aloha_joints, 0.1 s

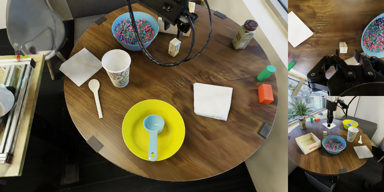R joints 4 28 2 -75 2 111 -38, 730 74 134, 10 6 -99, -67 75 -3, 49. Camera 604 -373 563, 3 45 -89, 100 -7 0
[0.065, 0.497, 0.031, -1.313, 0.029, 1.934, -0.667, 0.56]

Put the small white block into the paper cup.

[0.058, 0.536, 0.042, -1.259, 0.058, 1.925, -0.671, 0.55]
